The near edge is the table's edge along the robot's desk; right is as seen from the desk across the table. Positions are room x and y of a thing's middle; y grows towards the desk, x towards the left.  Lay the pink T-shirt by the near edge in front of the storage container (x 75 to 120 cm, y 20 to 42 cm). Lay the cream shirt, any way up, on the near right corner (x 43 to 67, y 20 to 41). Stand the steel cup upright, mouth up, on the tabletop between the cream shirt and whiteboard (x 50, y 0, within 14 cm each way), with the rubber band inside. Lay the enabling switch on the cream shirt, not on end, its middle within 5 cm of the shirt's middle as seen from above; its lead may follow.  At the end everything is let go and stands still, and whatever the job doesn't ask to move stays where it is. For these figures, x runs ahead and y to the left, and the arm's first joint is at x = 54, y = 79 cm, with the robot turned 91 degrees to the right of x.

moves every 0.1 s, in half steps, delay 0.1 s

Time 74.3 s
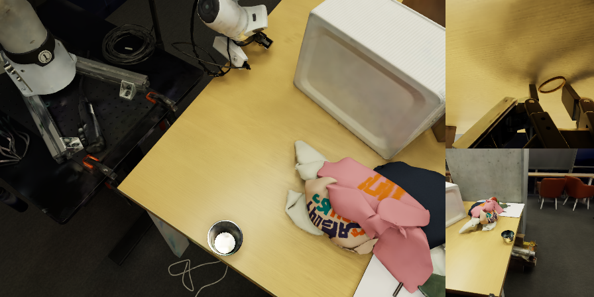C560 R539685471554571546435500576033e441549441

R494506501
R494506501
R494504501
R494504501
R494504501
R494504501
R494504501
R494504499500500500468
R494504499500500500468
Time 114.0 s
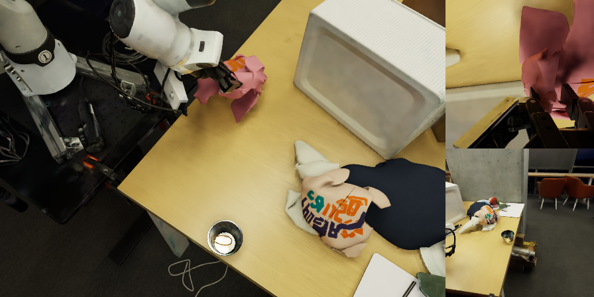C560 R509651394557577528456500590031e406515410

R498494500
R498494500
R498494500
R498494502
R498494502
R498494502
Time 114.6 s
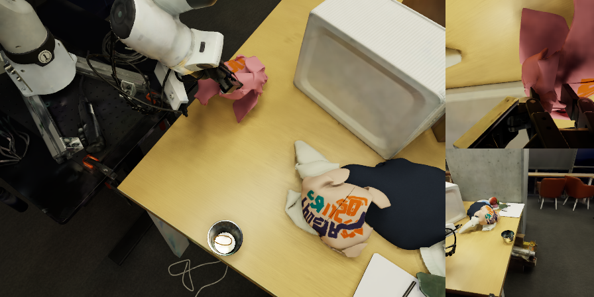C560 R509651393557577527457500590031e407515409

R498494502
R498494502
R498494502502500500534
R498496502502500500534
R496498502502500500534
R496500502502500500526
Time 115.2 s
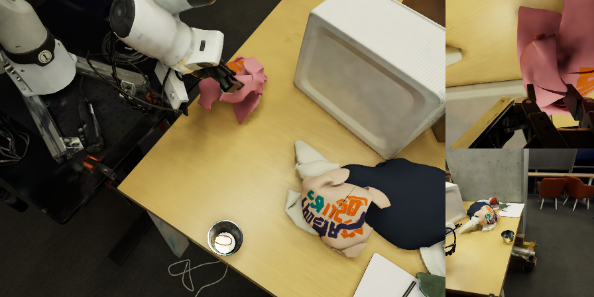C560 R509650393558577527457501590043e406515410

R494502503502500502518
R494504503502500502509
R494502505
R496502504
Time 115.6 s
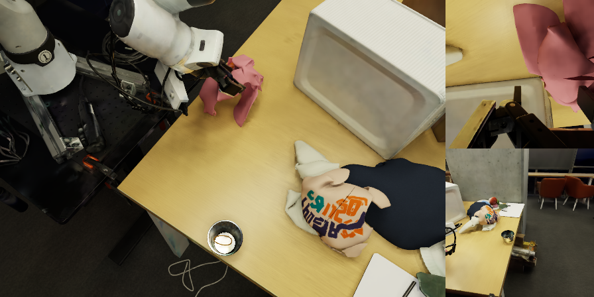C560 R509650393558577527457501590065e406514410

R498500502
hold
hold
hold
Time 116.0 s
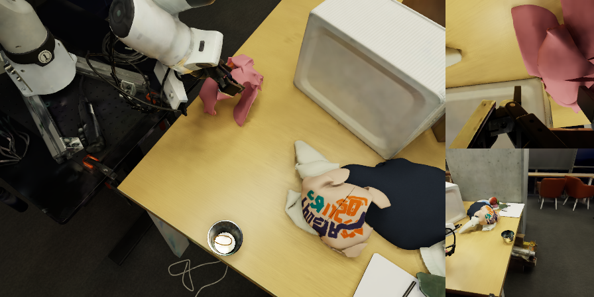C560 R509650393558577528457500590065e406514410

hold
hold
hold
hold
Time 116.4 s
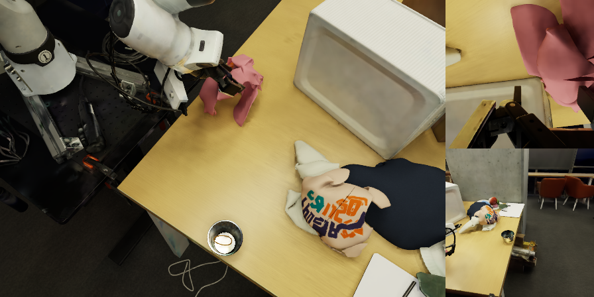C560 R509650394558577528457500590065e406514410

hold
R485474493
R471446487
R465424475
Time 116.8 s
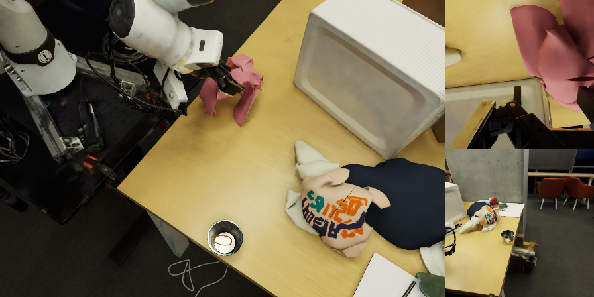C560 R508649393557577528456499590065e404514410

R464412465
R480420442502506500475
R496434420502510502475
R525460389502514504477
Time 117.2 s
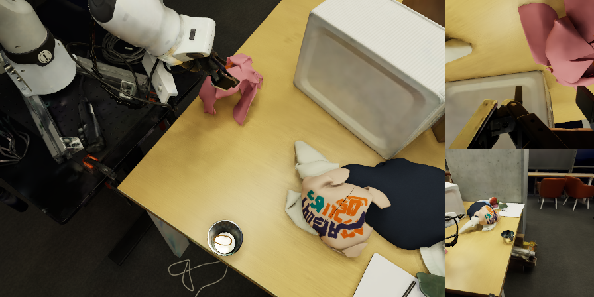C560 R504638387557578527457499590058e395510411

R550480364503516506487
R576494343503516506495
R593504330503518508500
R602516323503518510500
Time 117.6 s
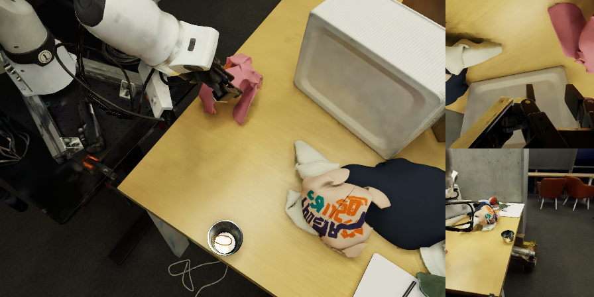C560 R507631369557579524464497593040e395511408

R608522322503518510500
R615530329503516510500
R618536339503514508500
R624546354503512506500
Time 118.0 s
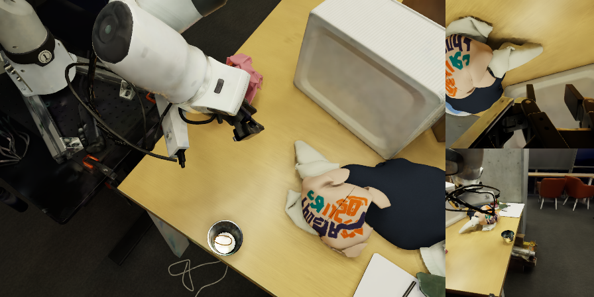C560 R518630345555581520474494596039e407517399

R627554366503510506500
R631564382500508504500
R634572394500508504500
R637576403500508502500
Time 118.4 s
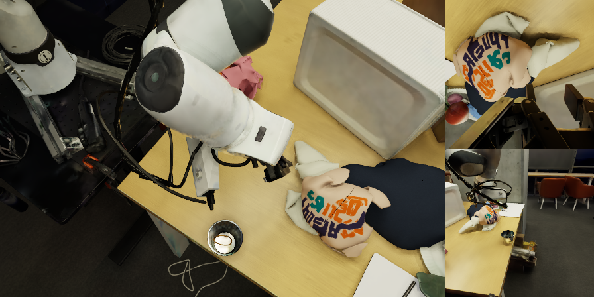C560 R531634328553583518480492598039e420529391

R637580407500506502500
R607564431
R575548452
R549530471
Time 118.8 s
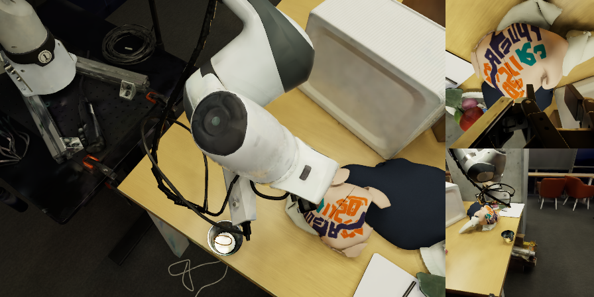C560 R544642317552584516483492598039e431544384

R534516482
R527508489
R523508494
R519510494
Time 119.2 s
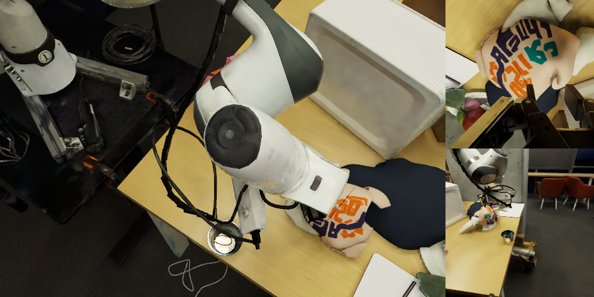C560 R548644315552584516483492598039e433549382

R516510496
R510506497
R506500499
R502496500
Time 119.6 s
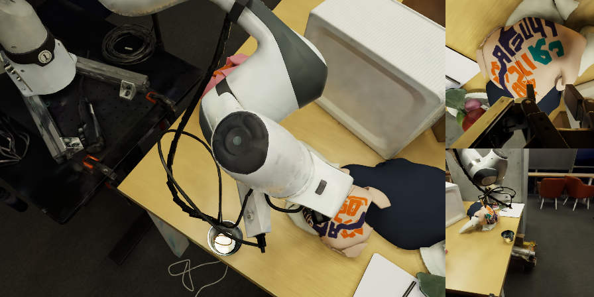C560 R549646314552584516483492598039e434551381

R500494502
R498494504
R498496504
R499496506
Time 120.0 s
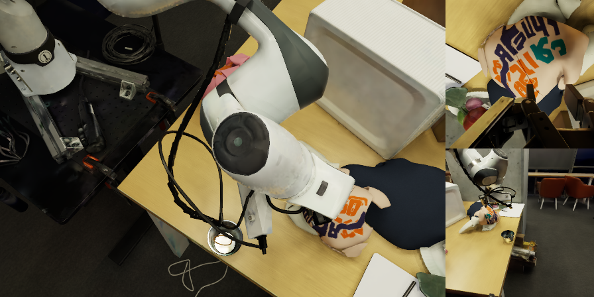C560 R550646314553584516483492598039e434552381

R498496504
R498496504
R496496504
R496496502
R511524505500502496500
R523550506499506492500
R531564507499506492500
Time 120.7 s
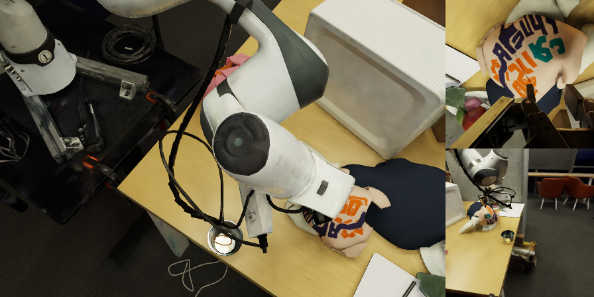C560 R551646315553583516483491598039e435552381

R534572502497504494500
R536568496495502494500
R541558492493502495500
R537540486493502495500
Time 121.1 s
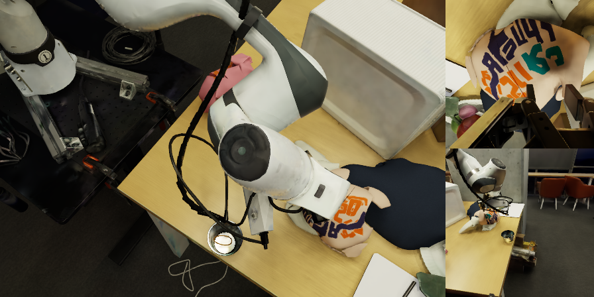C560 R553654318554582517485489598039e436556380

R531526485493502495500
R524516483493502495500
R520510484493502495500
R516508484493502495461
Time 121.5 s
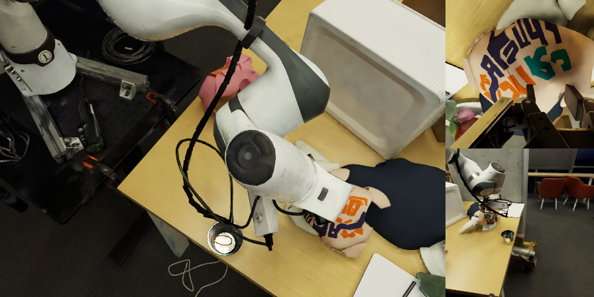C560 R555657318555582517484490598039e438560380

R514510484494502497461
R511512489494502497463
R509510493496500498472
R506506497498500498481
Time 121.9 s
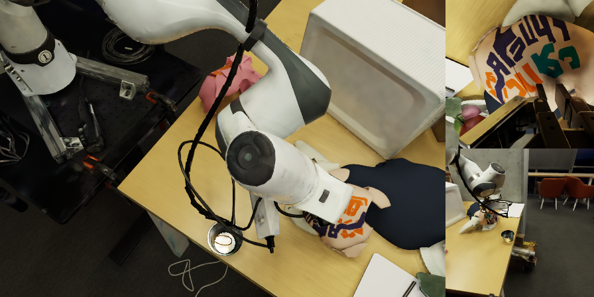C560 R557658316556581515486492599014e438562380

R504502502498498500490
R502498502498498500491
R498498502498500500491
hold
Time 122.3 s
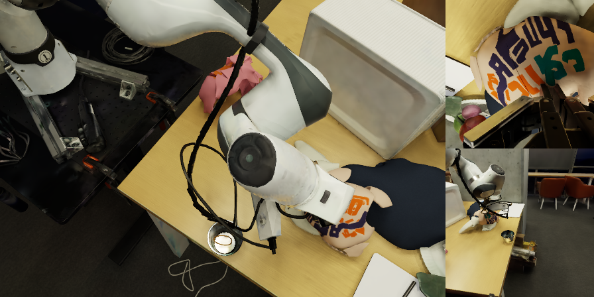C560 R558659316557581514485493599009e439563379

R496500500
R494500501
R494500501
R494500501
R494500501
R494500501
R494500501
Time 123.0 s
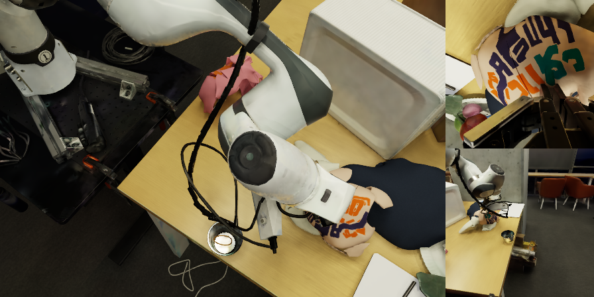C560 R558659316557581514485494599009e439563380

R494500503
R494500503
R496478502
R496456502
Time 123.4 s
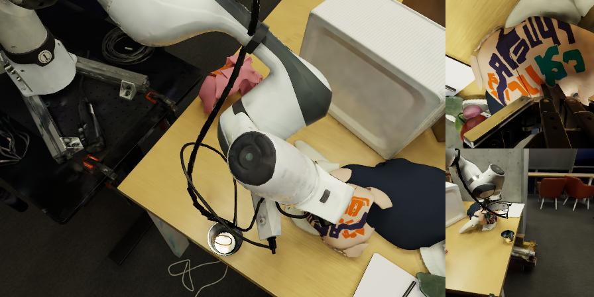C560 R558659316557581514486494599009e439562380

R496426502
R496404504
R493390509
R489384513507498505491
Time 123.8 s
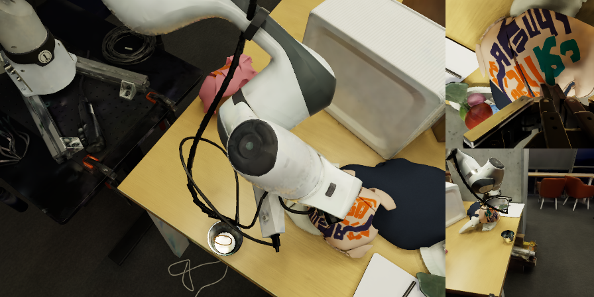C560 R559650314558580512486496599009e438559381

R485416514507498507491
R483452512505498508491
R483484512505498508491
R485504512503498508491
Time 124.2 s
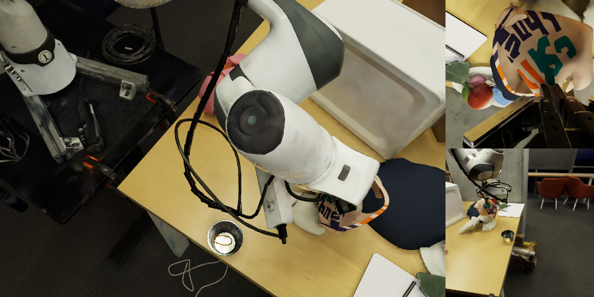C560 R559637315559580513486495599009e436553382

R487506511503498508491
R491502509503498508491
R493496507503498506491
R496492504
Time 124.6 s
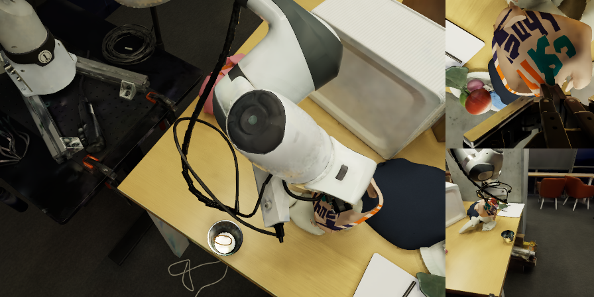C560 R558638316557581514485494599009e435552382

R500492500
R500494498
hold
hold
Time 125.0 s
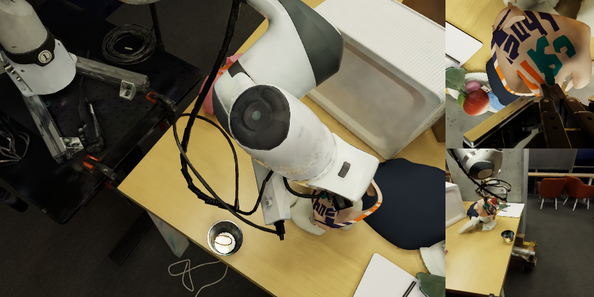C560 R557637316556582514485493599009e435551383

hold
hold
hold
hold
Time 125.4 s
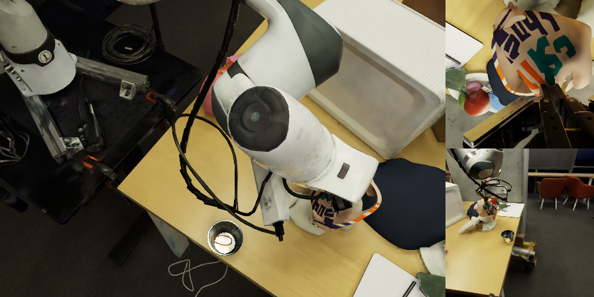C560 R557637316556582514485493599009e435551382

R504502500
R504502500
R504502500
R504502500
R504502500
R504502500
R504502500
R504502500
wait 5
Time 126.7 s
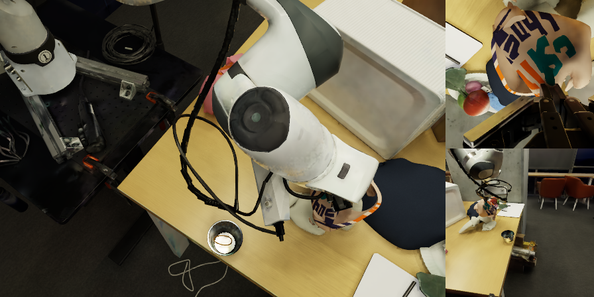C560 R557637316556582515485493599009e435552382

hold
hold
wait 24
R487466507500484500491
R475432515500468500491
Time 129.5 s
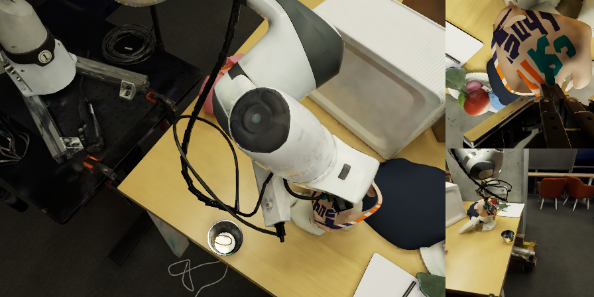C560 R557637316556582515484493598009e435552382

R456410521502454500491
R440396524502448500491
R417418529502446500491
R401444536502446500491
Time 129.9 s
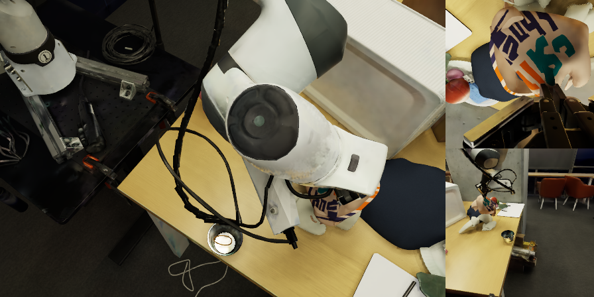C560 R552627318551582526463494593009e431549380

R386476546502444500491
R373498553502444500491
R363508560502444502491
R358506563502444502491
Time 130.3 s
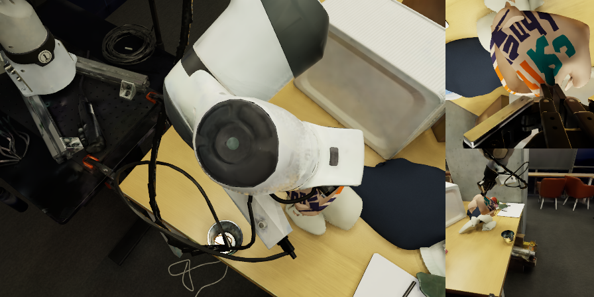C560 R537623321542582539439494579009e425543377

R356502565502444502491
R354498565504444500491
R354498563504446500491
R356498563504446500491
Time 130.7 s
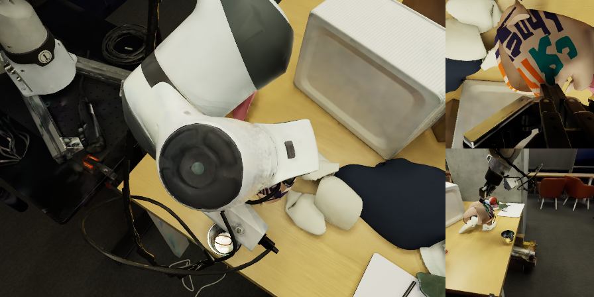C560 R518626327528582550419493558009e420537377

R356500563502446500491
R358498563502446500491
R360502563502448500491
R362504563502450498491
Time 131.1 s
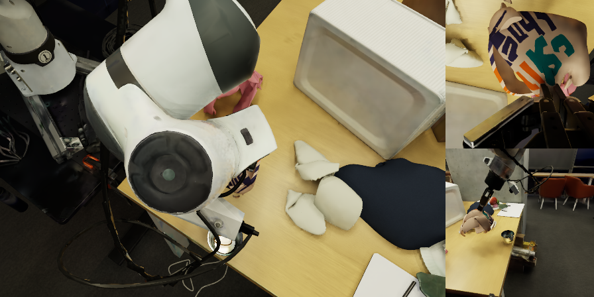C560 R498628332513582556406492532009e415532379

R370514562504456498491
R376524563504464498491
R388540562504474500491
R400552561502482500491
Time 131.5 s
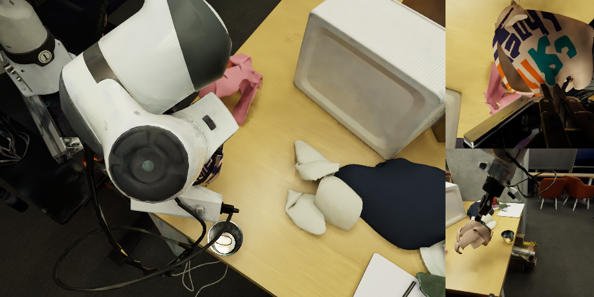C560 R481631339500581558401492510009e410527382

R415566553500492498491
R425574548
R434574539
R441570528
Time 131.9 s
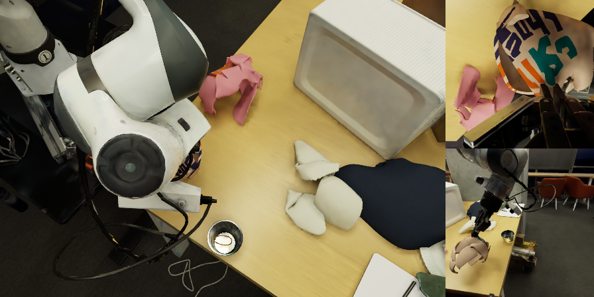C560 R470642345496580559400492504009e408524383

R453562515
R464558504
R471556495
R477558488
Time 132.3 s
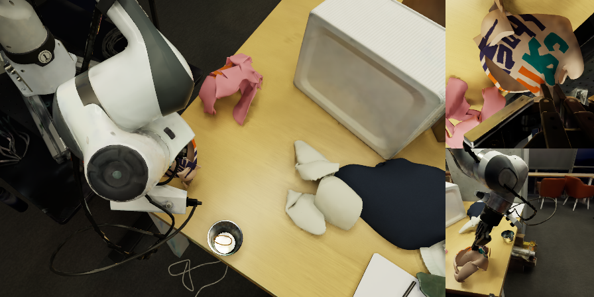C560 R464652347495581559400492503009e408525383

R483552488
R487548489e499516474
R491532493e496510480
R495522492
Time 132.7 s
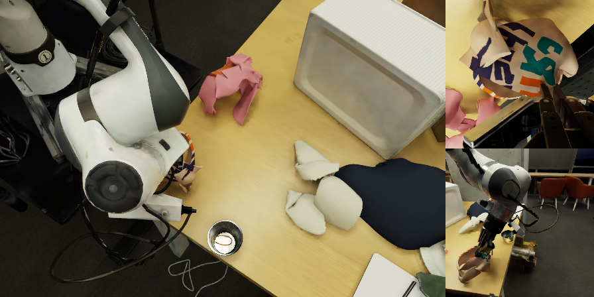C560 R461658346496580559400492503009e409527380

R495518492
R497518494
R497518494
R498518496
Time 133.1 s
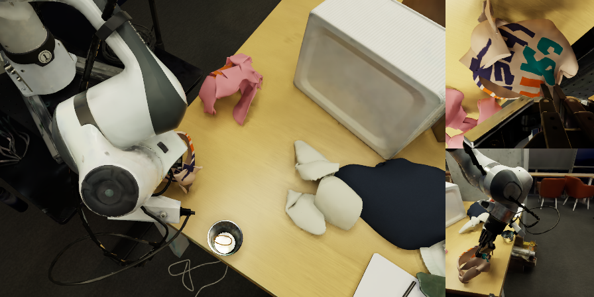C560 R461658345497580560400493504009e408527379

R496516496
R496514496
R498510496
R498508496
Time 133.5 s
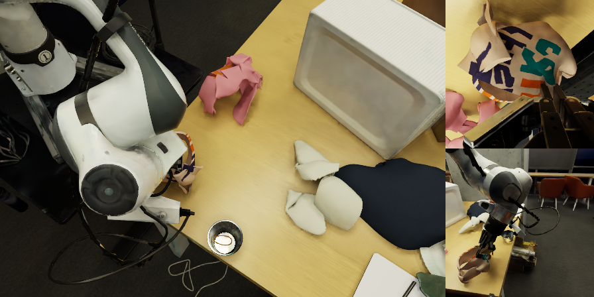C560 R461660345497581559400493504009e408527379

R498508496
R498506498
R498506498
R498506498
R498506498
R498504498
R498504498
R498504498
R498504498
R498504498
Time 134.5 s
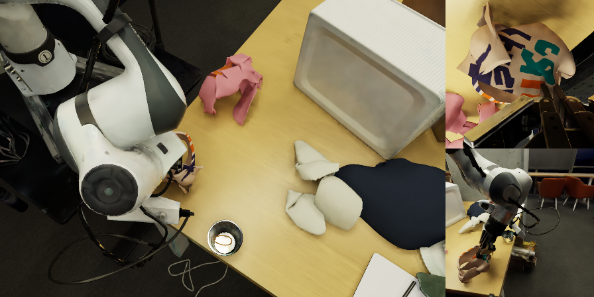C560 R461660345497581559400493505009e408527379

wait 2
R498502500500500502536
R498502500500500502536
R498502500500500502536
R502502504500500500527
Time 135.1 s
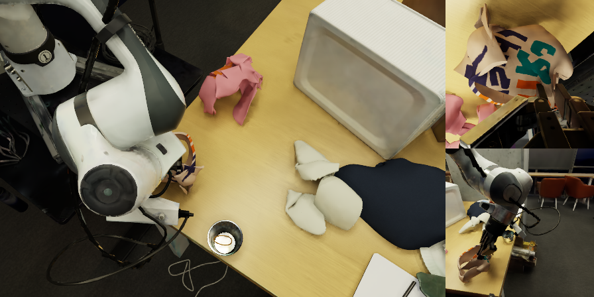C560 R460660344497581558400493504022e408527379

R505502506500500500518
R507502507500500500510
R507502507
R507500507
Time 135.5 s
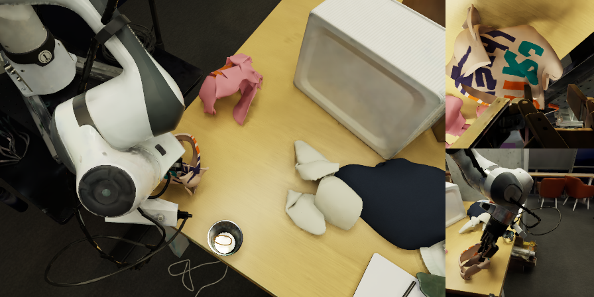C560 R460660344497582558400493504045e408527379

R505500508
R505500508
R505500508
R505500508
R505500508
R505500508
R506476495
R506450483
R505422475502500500525
R503396470504502502525
R488362483506502501523
